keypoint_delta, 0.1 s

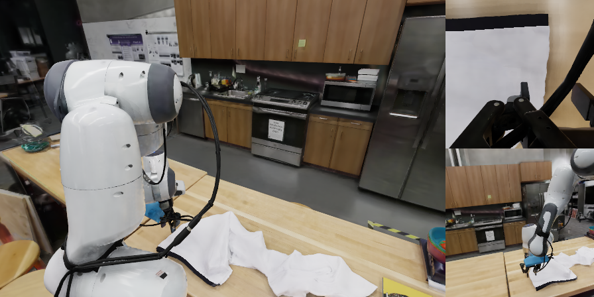R -246 685 691, 0 100 0, -84 0 54, 52. Camera 742, -2 44 90, 100 4 0

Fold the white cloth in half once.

R500502499497500503505500498
